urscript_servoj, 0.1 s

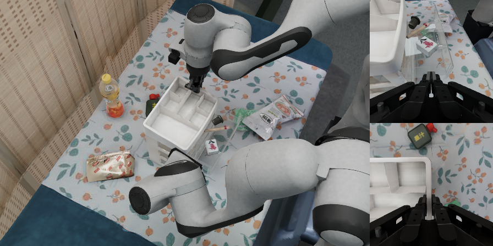R joints 16 3 -1 -123 0 126 -23, 528 -106 236, 1 0 -100, -12 -99 0, 8. L joints -4 4 8 -137 -48 113 93, 432 132 174, -18 -69 -71, -97 24 2, 1. Camera 264 610 1327, 20 -46 -87, -92 -39 0
servoj([0.2764, 0.0437, -0.0139, -2.1459, -0.0042, 2.1979, -0.3948]) # right
rq_move(232) # right
servoj([-0.0751, 0.0706, 0.1445, -2.3883, -0.8374, 1.9800, 1.6232]) # left
rq_move(251) # left

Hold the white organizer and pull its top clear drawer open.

servoj([0.2782, 0.0500, -0.0124, -2.1438, -0.0039, 2.1924, -0.3879]) # right
rq_move(255) # right
servoj([-0.0785, -0.0208, 0.1403, -2.5106, -0.8352, 2.0199, 1.6557]) # left
rq_move(255) # left
